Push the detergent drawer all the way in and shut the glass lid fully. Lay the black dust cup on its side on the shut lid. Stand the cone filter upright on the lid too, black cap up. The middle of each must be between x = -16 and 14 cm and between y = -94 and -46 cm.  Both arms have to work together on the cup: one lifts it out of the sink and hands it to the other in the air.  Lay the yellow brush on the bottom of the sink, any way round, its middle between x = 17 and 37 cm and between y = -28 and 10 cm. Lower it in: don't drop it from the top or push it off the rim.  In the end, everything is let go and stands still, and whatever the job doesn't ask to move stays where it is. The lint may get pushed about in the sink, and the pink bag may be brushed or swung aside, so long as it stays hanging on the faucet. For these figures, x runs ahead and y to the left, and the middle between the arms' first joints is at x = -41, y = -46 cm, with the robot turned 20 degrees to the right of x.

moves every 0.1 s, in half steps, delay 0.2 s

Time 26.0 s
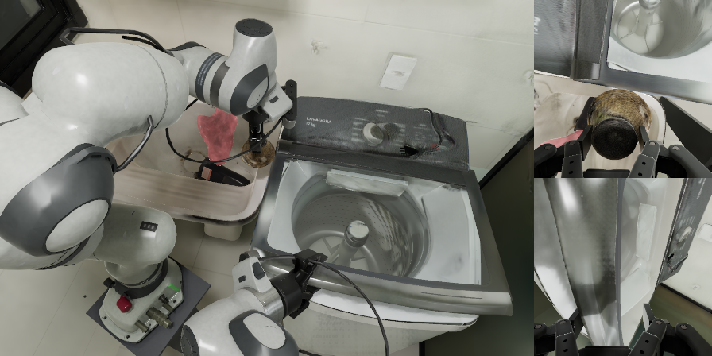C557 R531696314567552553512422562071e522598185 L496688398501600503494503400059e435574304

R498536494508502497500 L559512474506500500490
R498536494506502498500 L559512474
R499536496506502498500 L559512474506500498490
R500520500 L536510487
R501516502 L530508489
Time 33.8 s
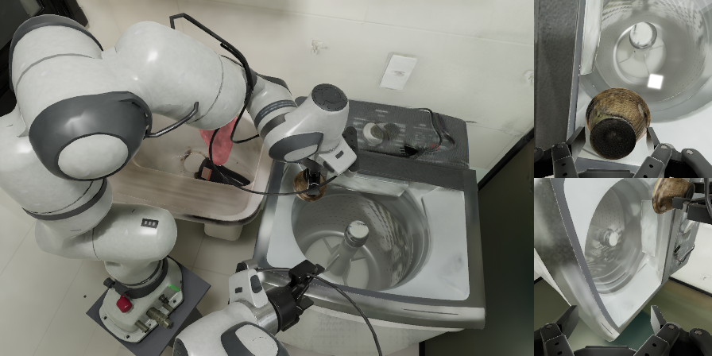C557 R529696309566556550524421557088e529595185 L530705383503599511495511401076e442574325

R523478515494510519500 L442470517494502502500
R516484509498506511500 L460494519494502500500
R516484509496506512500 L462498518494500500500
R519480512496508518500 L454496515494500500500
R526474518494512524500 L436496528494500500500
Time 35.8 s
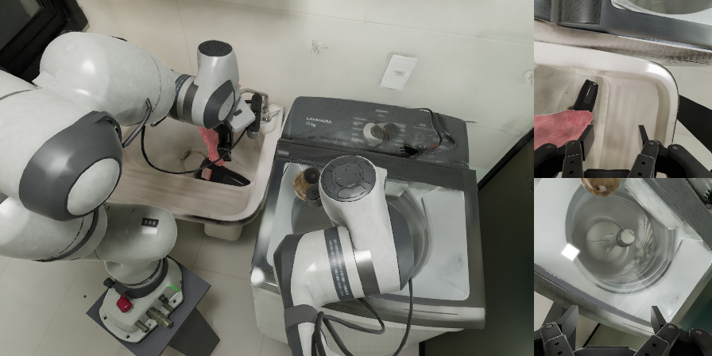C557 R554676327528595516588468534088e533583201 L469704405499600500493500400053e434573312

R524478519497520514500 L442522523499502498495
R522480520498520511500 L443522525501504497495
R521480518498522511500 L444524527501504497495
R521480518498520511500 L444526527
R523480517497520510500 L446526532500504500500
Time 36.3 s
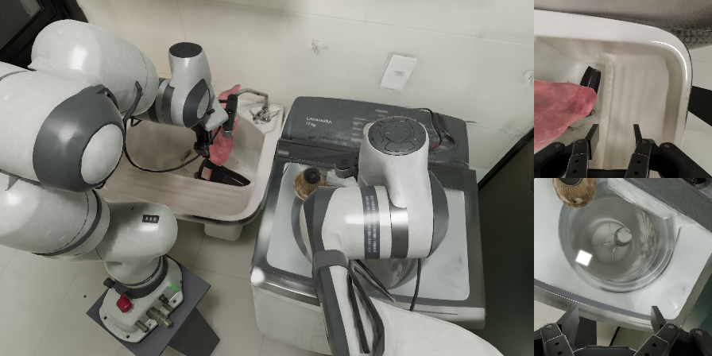C557 R560671332520598510596479516088e534579210 L453710411501600501491501400041e432572318

R523482517497524510500 L450526537501506497500
R521482516497522510500 L450526537501506497500
R521482518497522510500 L450530537501506497500
R521482518499524509500 L453528540501506497500
R521482518498522507500 L454528542501506497500
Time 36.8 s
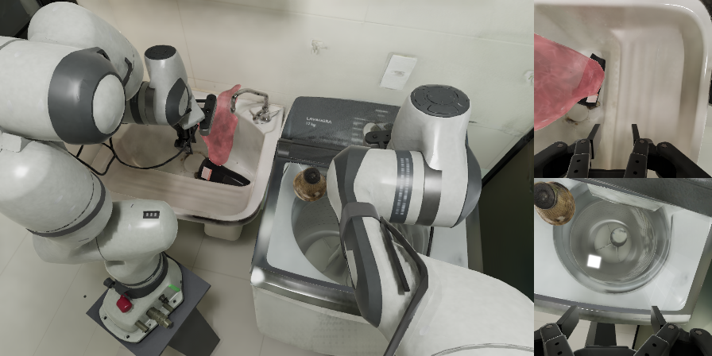C557 R566667336512599505599488495088e536576218 L439717419502600501486502401041e429573331

R523480517496522508500 L454530542501506497500
R521480518497522510500 L456532544501508497500
R522482520497522510500 L459532545501508496500
R523482517497522510500 L457534545501506496500
R519482518497522510500 L459536545502508495500
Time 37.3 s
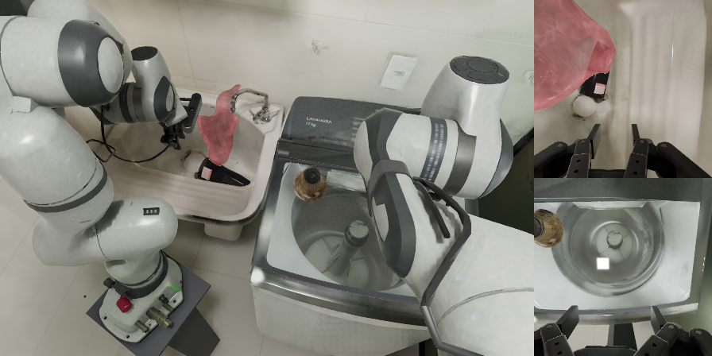C557 R573662341505600502596496474088e539573226 L427725430505600502481503402041e423576346

R521480518499522509500 L463536543503508497500
R512488509499512504500 L463540543503508497500
R500496500 L467542544502508495500
R496498495 L466544542502508495500
R499498496 L470548541502510495500
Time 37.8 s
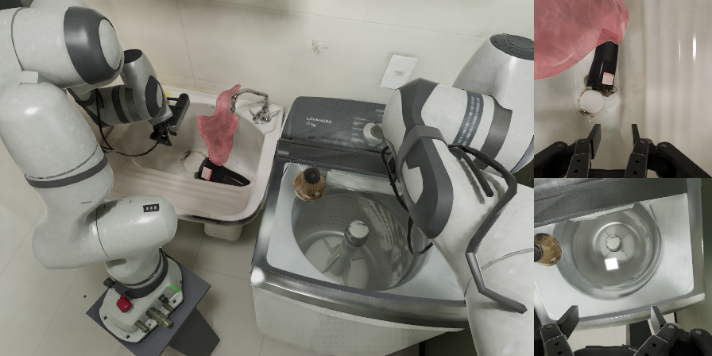C557 R576660345500600500592500461088e542572232 L417735441508600504474506404041e416583360

L477550542502512493500
L481552541502510493500
L484556538504510492500
L495560534504512494500
L500560534504512492500
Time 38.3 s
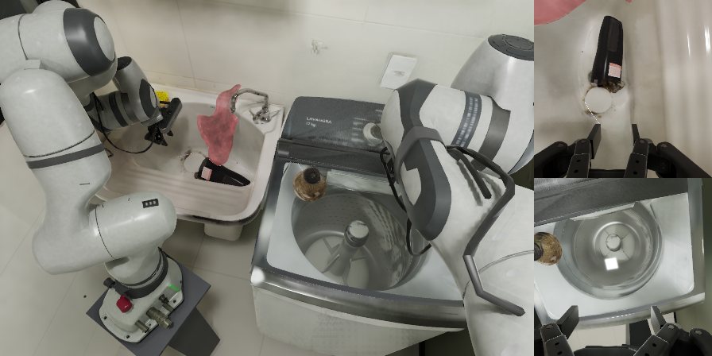C557 R576659345500600500592500461088e542572231 L410748450513599505465510407041e407595373

L502562535504510492500
L506560534504510494500
L511560530504510494500
L518558532502508495500
L518556532502506495500
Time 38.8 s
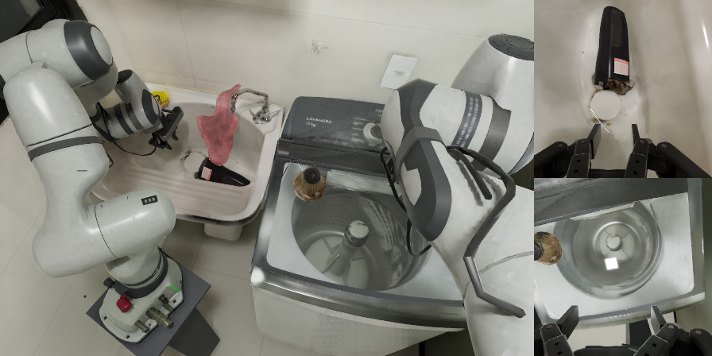C557 R576659345500600500592500461088e541573231 L412766459520598507457515411041e400611384

L524558532503506497500
L530558530503506497500
L532558529501504497500
L530554530501504496500
L531556527501504497500
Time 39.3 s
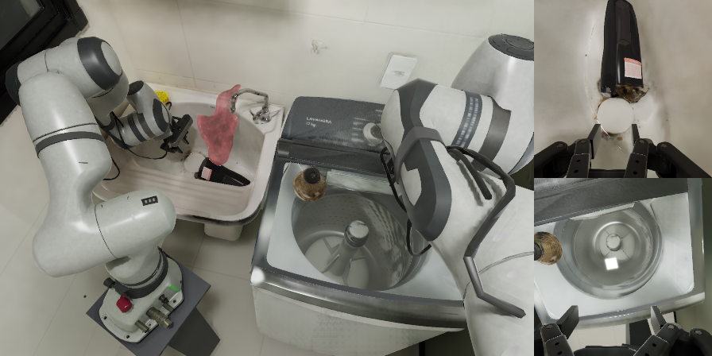C557 R576659345500600500592500461088e541573231 L419779465524597508454519413041e398624391

L531556527501506497500
L519532517
L514528516501502497500
L514528514
L521538516501504497500
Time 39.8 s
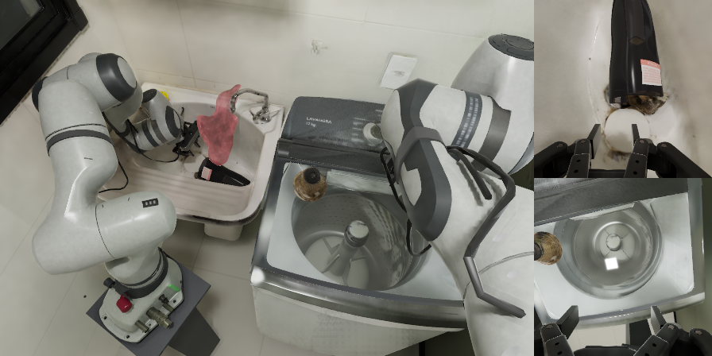C557 R576659345500600500592500461088e541573231 L425790470526596508451521415041e400637396

L513524512
L506514511
L505514509
L511520507
L509518507499502498500
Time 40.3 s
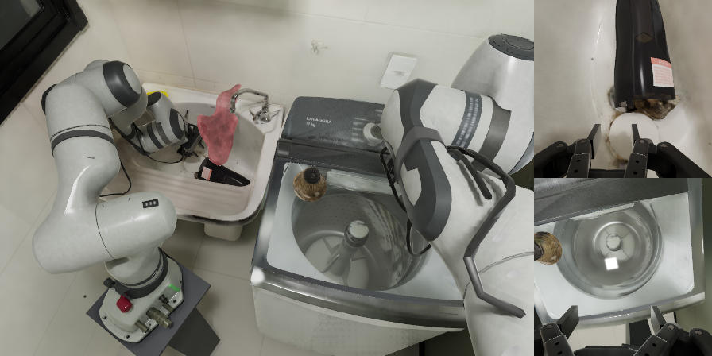C557 R576659345500600500592500461088e541573231 L429796473528596509450522416041e401643397

L505512507
L504512505
L506514506
L508514505
L504508505
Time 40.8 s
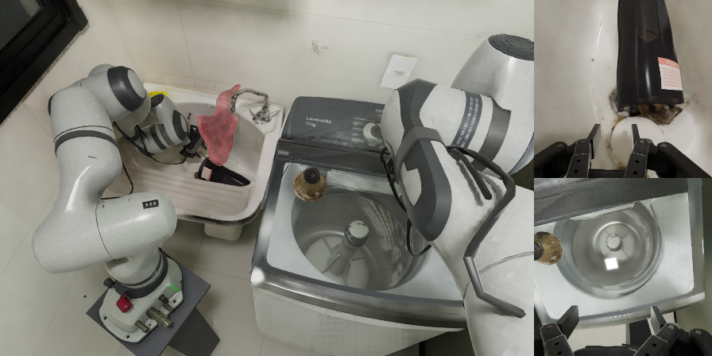C557 R576659345500600500592500461088e541573231 L431799474529595508450522416041e402647398

hold
hold
hold
hold
hold
hold
